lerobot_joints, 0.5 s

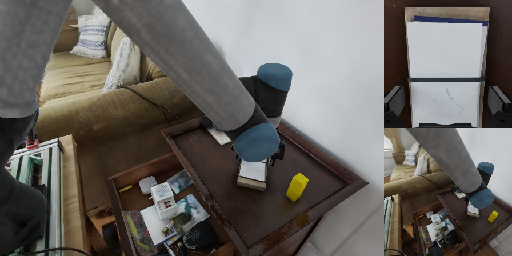R joints -198 -50 103 -143 -90 -65, 622 -59 34, 0 0 -100, 73 -69 0, 85. Camera 270 -375 532, 32 70 -63, 90 -44 -3
{"j1.pos": -197.8, "j2.pos": -49.6, "j3.pos": 102.8, "j4.pos": -142.8, "j5.pos": -90.1, "j6.pos": -64.5, "grip.pos": 100}

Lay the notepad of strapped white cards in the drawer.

{"j1.pos": -197.9, "j2.pos": -48.4, "j3.pos": 102.9, "j4.pos": -144.2, "j5.pos": -90.1, "j6.pos": -64.6, "grip.pos": 100}
